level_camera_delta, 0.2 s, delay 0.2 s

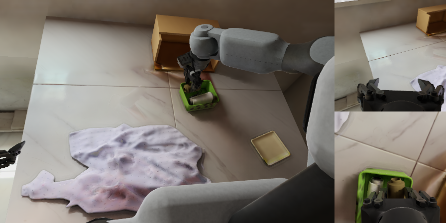R 264 795 645, 13 98 15, -47 -7 88, 38. L -282 630 277, 22 58 79, 96 1 -27, 89. Camera 857, 17 83 53, 98 -21 0

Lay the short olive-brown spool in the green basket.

R501534499500500500490
